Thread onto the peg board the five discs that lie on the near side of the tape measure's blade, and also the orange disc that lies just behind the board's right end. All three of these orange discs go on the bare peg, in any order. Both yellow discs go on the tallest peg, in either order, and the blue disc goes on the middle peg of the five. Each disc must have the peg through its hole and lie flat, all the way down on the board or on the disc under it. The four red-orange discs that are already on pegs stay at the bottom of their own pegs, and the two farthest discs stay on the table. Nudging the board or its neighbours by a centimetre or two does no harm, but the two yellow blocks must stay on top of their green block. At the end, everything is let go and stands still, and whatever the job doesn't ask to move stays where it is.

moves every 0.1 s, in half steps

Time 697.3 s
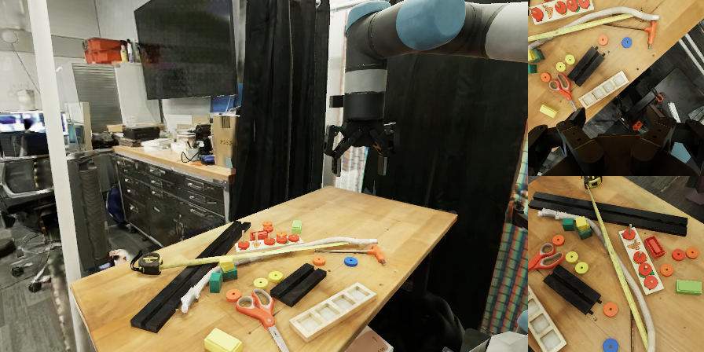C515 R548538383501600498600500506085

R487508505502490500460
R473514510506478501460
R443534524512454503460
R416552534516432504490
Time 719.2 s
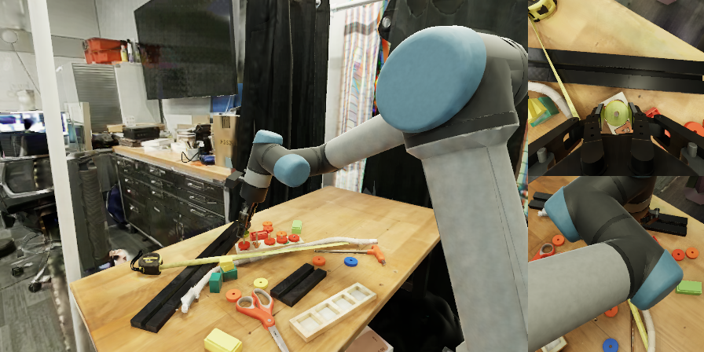C515 R481595438471596505519500598033

R498544502
R498536500
R498528500
R500518500
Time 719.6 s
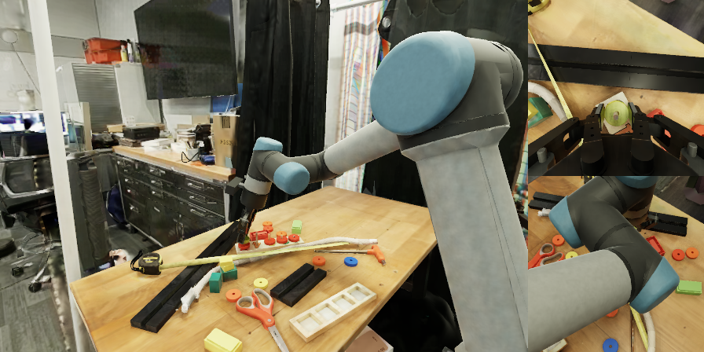C515 R481600438471596505519500598033

R500510500
R500506500
hold
hold
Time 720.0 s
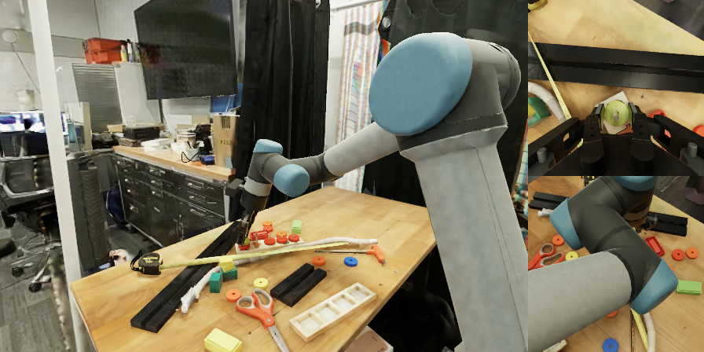C515 R481601438471596505519500598033

hold
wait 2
R500498500500500500514
R500498500500500500510
R500484500500500500510
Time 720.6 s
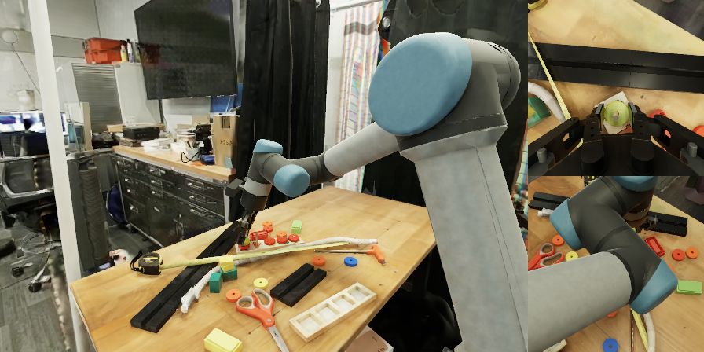C515 R481601438471596505519500598034

R500470500500500500510
R501450496500498500508
R502430492500494500500
R511428461501472504500
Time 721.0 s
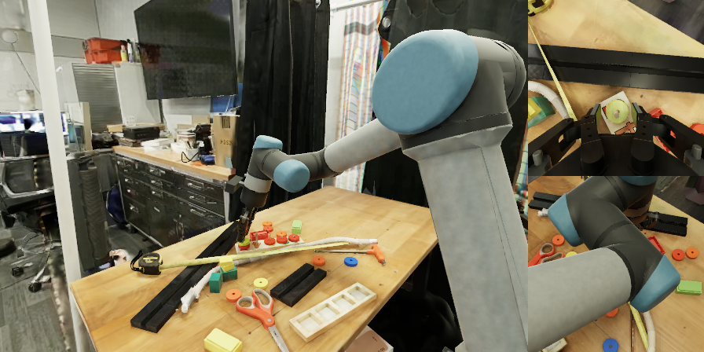C515 R481597437472596505518501598043

R519432433503452507500
R532448392502424511500
R543464362501402513500
R553480340499386514500
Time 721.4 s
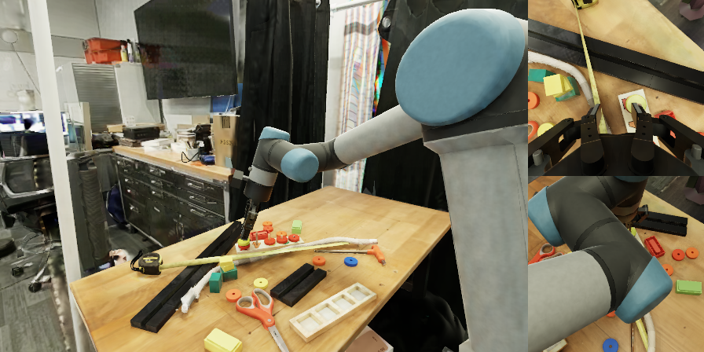C515 R484592426469595496491501600043

R557490328497376514500
R556508332495380513500
R555522338493386513500
R547534363493402511500
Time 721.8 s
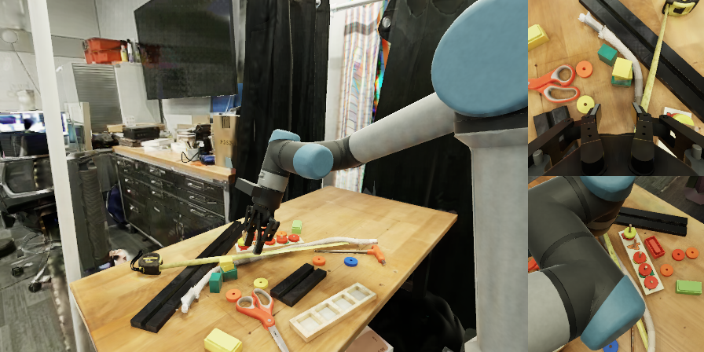C515 R491593407470593479444501583043

R540540384494418509500
R529536416496442507500
R519528441497460505500
R510516463499476504500
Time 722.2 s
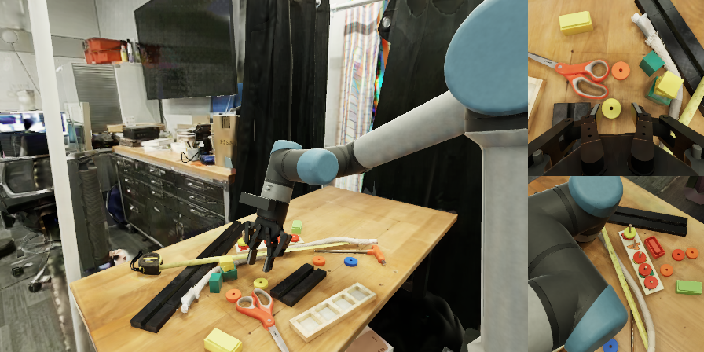C515 R495598396475592469423501564043

R505508479500486502500
R503502488500494502500
R501498494
R501496496
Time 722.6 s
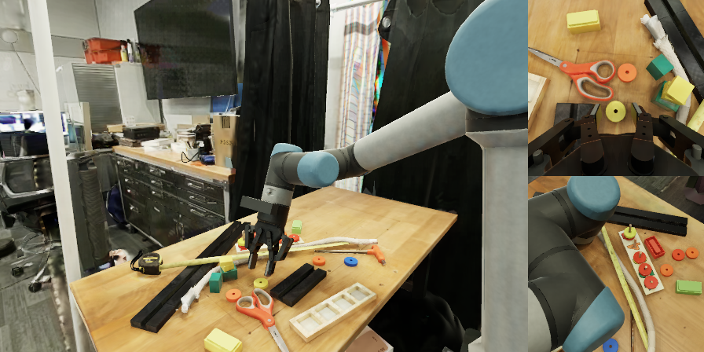C515 R495599394475591468421500561043

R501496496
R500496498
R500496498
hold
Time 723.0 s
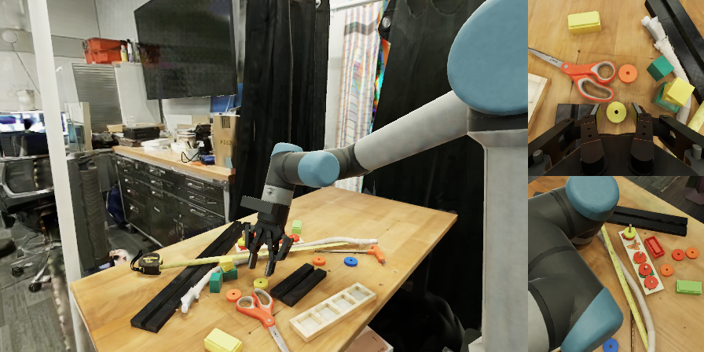C515 R495598393475591468421500561043

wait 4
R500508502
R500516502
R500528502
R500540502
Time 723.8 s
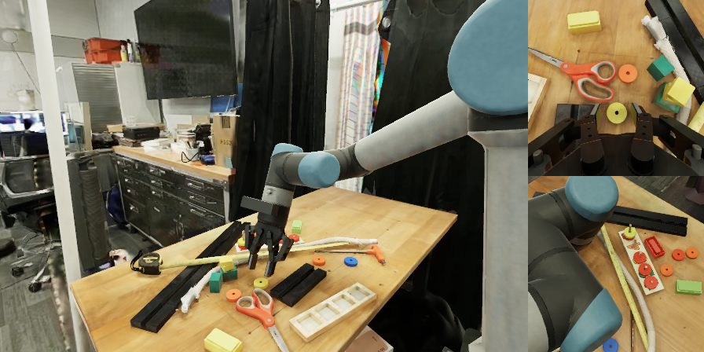C515 R495599393475591468421500561043

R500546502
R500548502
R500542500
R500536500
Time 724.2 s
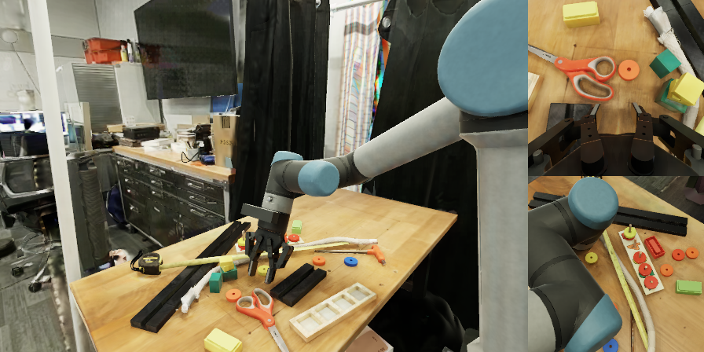C515 R495603394475591468421500561043

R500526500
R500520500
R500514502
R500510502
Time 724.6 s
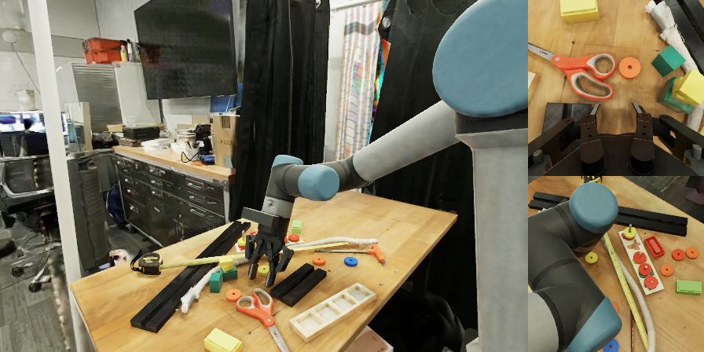C515 R495606393475591468421500561043

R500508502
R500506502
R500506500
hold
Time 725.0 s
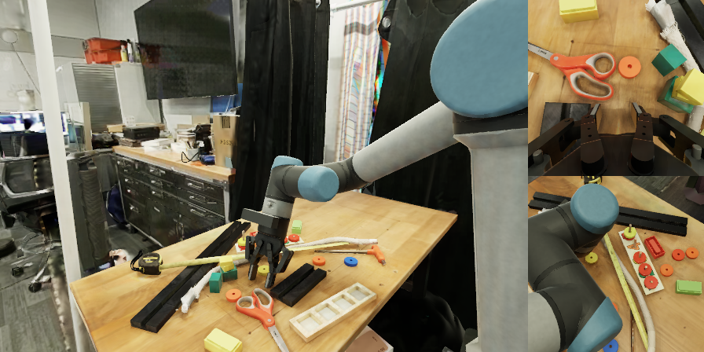C515 R495607394475591468421500561043

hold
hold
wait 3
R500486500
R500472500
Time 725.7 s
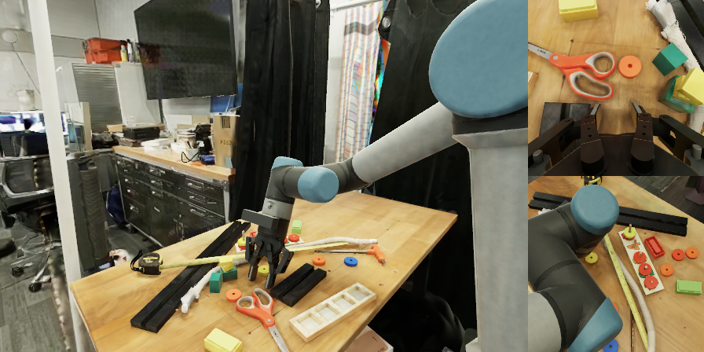C515 R495607393475591467421500561043

R501454504500498498500
R500436508502496498500
R502436535509488496500
R505440559514480491500
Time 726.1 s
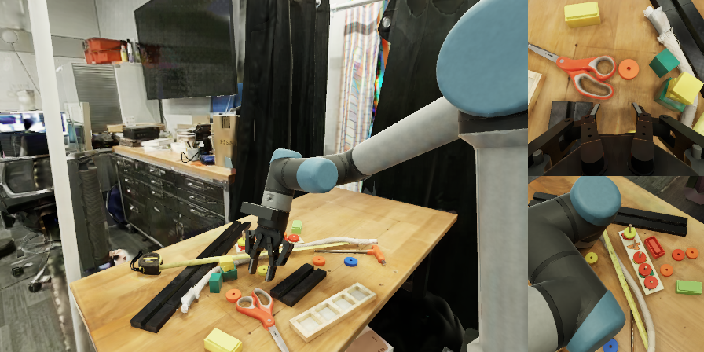C515 R496602395477592468420501560043

R507460577519476490500
R509478588522472486500
R506492575519476490500
R505500559514480491500
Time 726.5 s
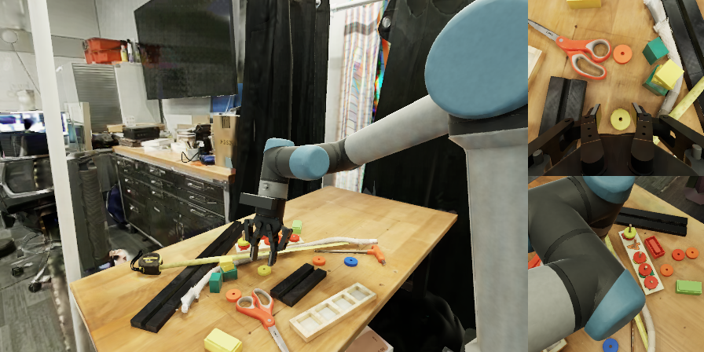C515 R497598403483595473415500553043

R502500537510488494500
R499500522505492497500
R497500512
R499498506
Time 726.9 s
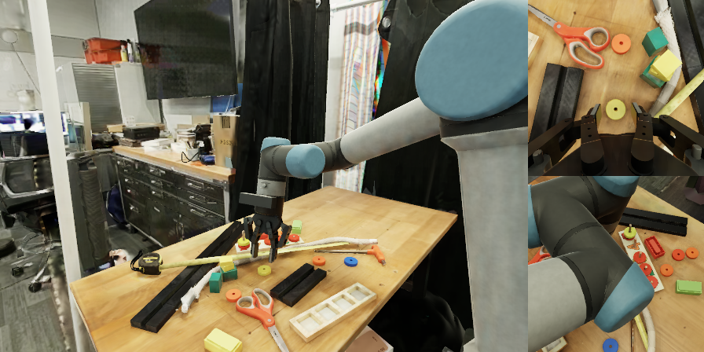C515 R497599408487596475412500548043

hold
hold
hold
hold
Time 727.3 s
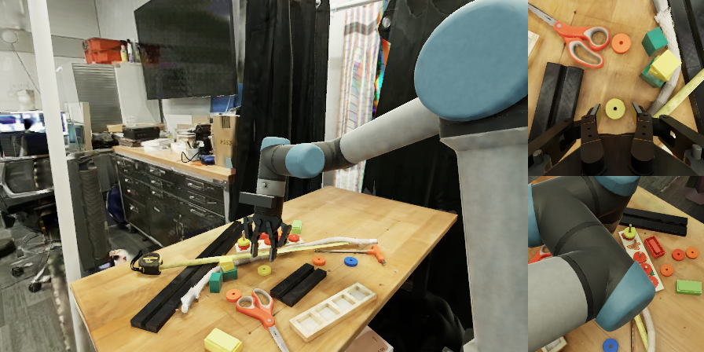C515 R497598408487596475412500548043

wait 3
R498508498
R499516496
R499528494
R501540494
R501544494
R501546496
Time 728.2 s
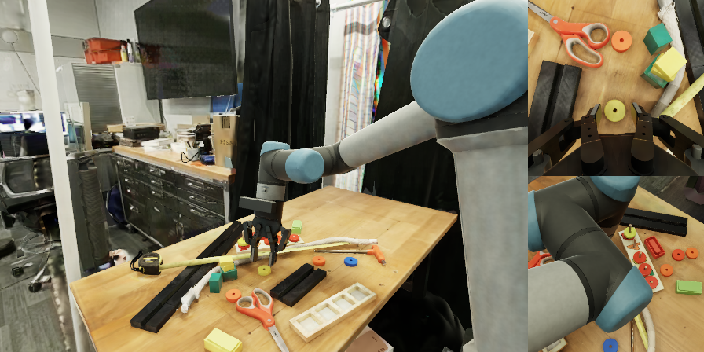C515 R497601408487596476412500547043

R501540496
R501532496
R501524496
R500516498
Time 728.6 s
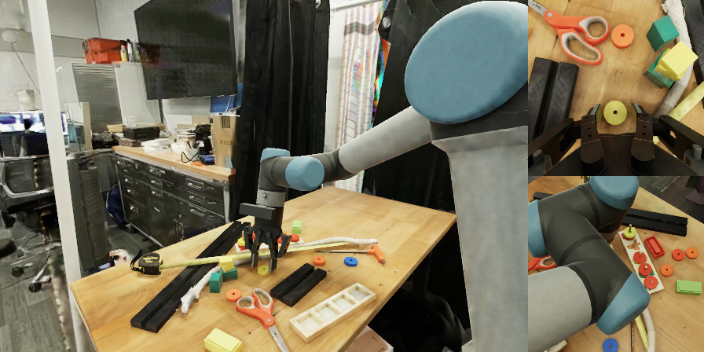C515 R497606408487596476412500547043

R500512498
R500508498
R500506498
R500504498
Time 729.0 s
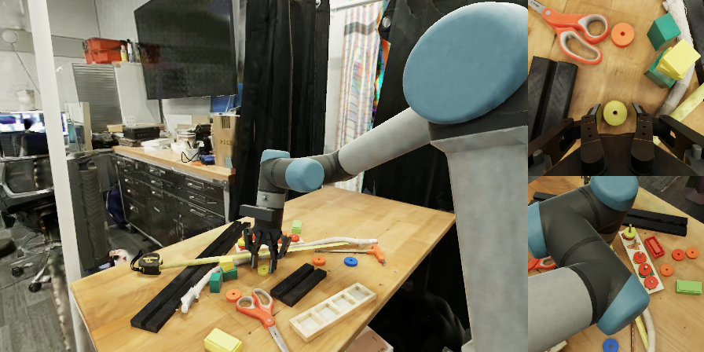C515 R497607408487596476412500547043

R500504498
hold
hold
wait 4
R500498500500500500460
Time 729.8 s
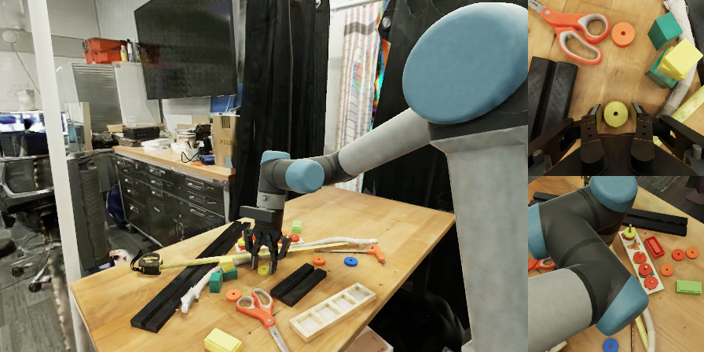C515 R497607407487596475412500548043

R500498500500500500460
R500498500500500500460
hold
R502498500500500500467
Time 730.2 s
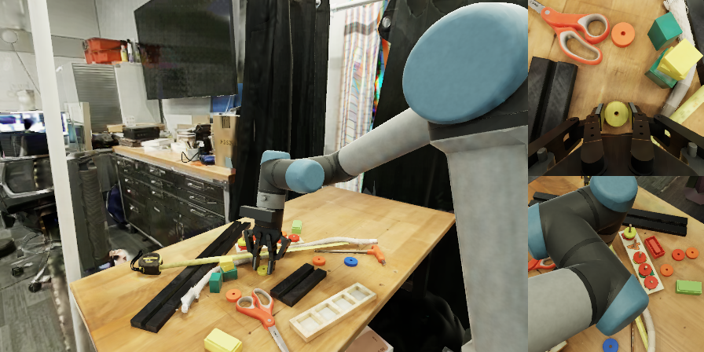C515 R497607407487596475412500548033

R502496500500500500467
R502482500500500500467
R500468500
R500444500
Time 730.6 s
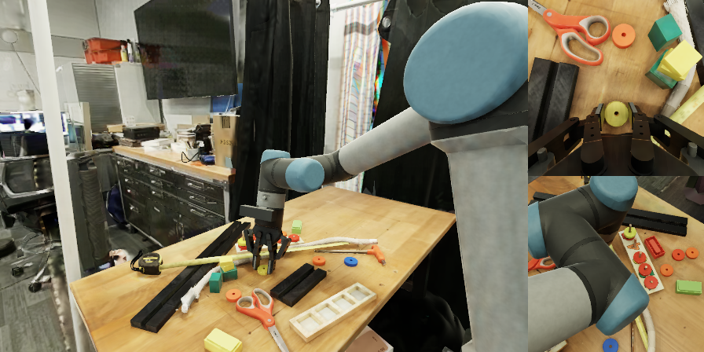C515 R497606407487596475412501548033

R500422502
R486410526502510500490
R472404551502520500490
R448418595502536500490
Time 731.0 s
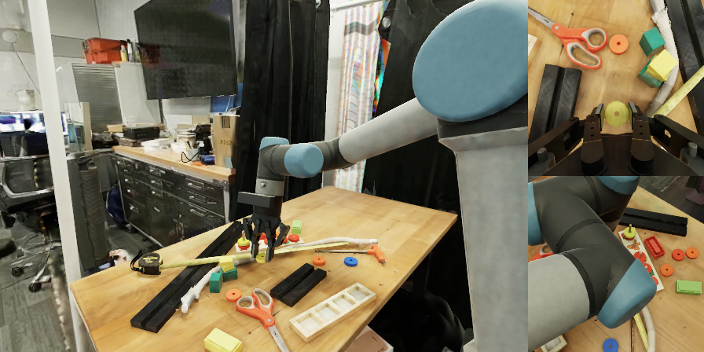C515 R496597409487596476414501551033

R429432634502550500490
R421454652502558500490
R417472660502560500490
R431486634500552500490
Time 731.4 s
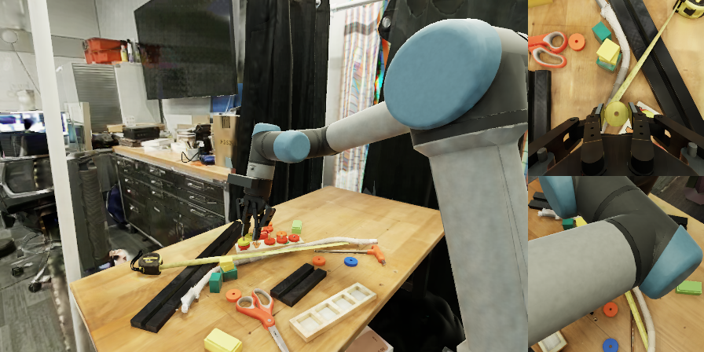C515 R487590426482596480427500568033

R445494609500542500490
R463498574500528500490
R477498546500516502490
R488500528500508502490
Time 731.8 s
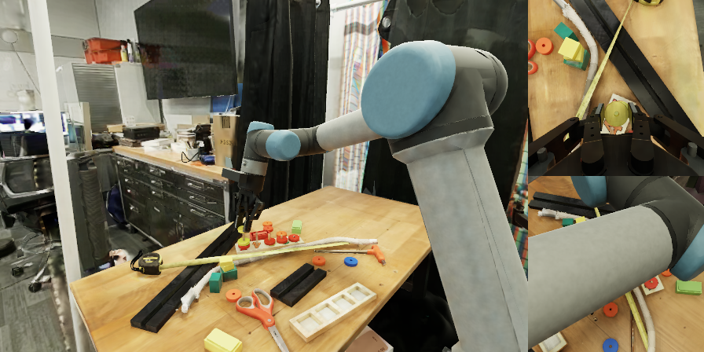C515 R481590435479596482437501577033

R495500515
R498500510
R500500508
R501498506
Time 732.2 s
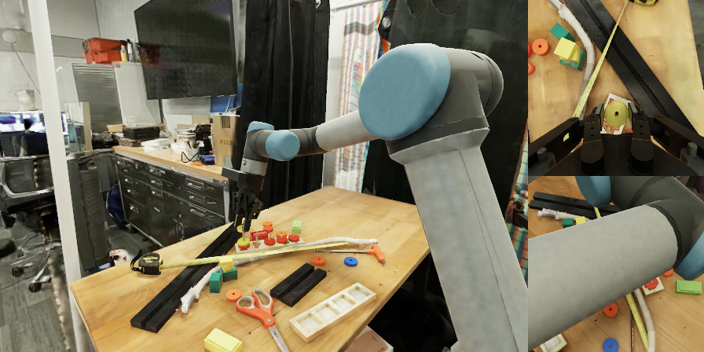C515 R481590436479596482437501578033

R501498504
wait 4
R498502498
R499504496
R499504496
R501506496
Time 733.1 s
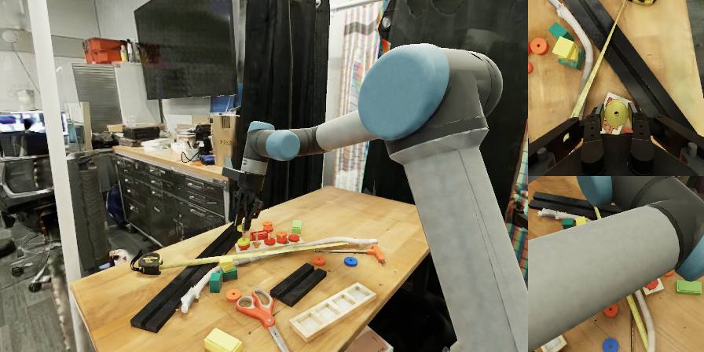C515 R481590437478596482438500578033

R501506496
R501506496
R501506496
R499506496
R499506496
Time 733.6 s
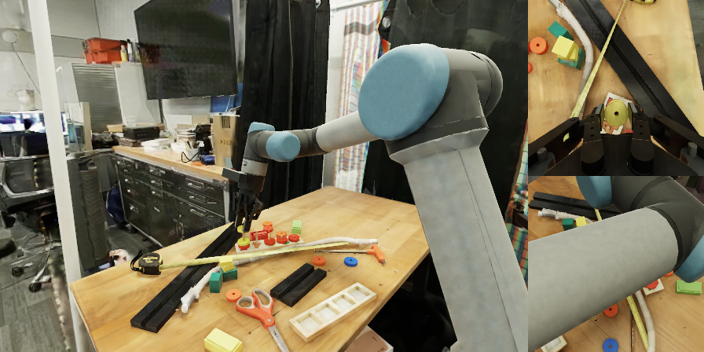C515 R481591437478596482438500578033

R498506498
R498506498
R500506498
R500508498
R500508498
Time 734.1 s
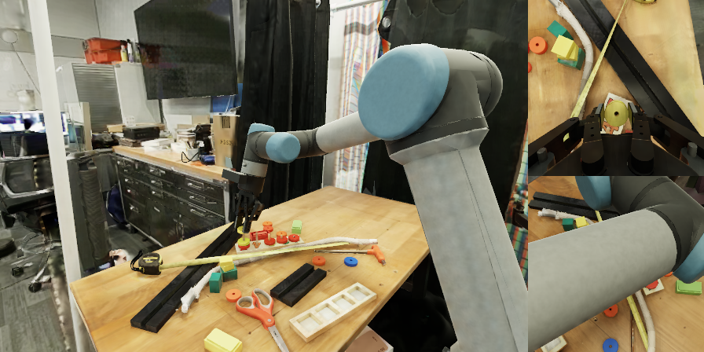C515 R481591437478596482437500578033

R500508498
R500508498
R500508498
R500508498
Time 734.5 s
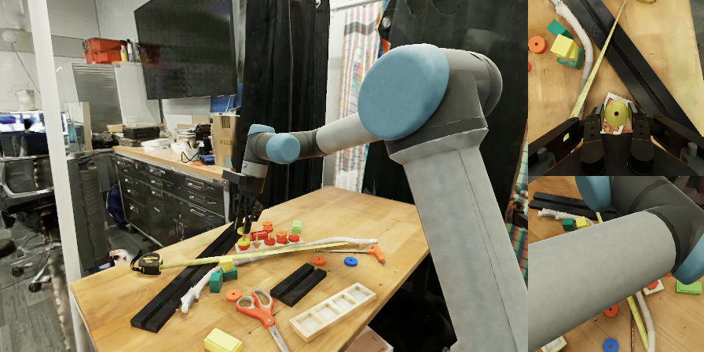C515 R481592437478596483437500578033

R498506500
R498506500
R498504500
R500504500
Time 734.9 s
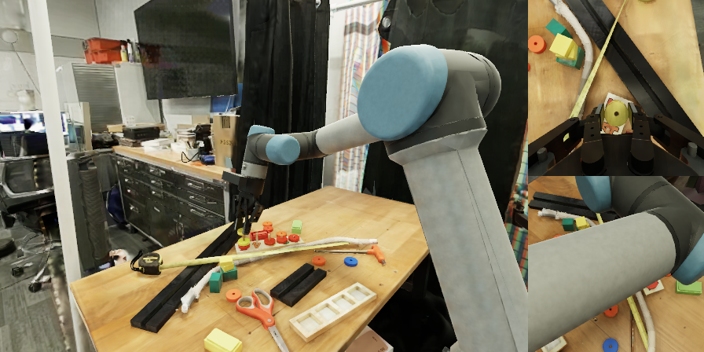C515 R481593437478596482437500578033

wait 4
R500504500
R500508500
R500518500
R500526500
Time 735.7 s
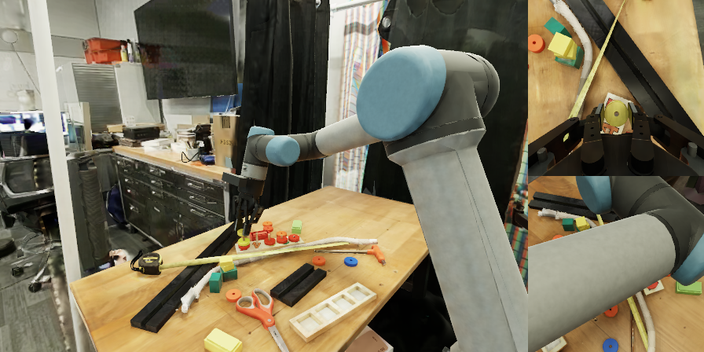C515 R481593437478596482437500578033

R500530500
R500530500
R500526500
R500520500
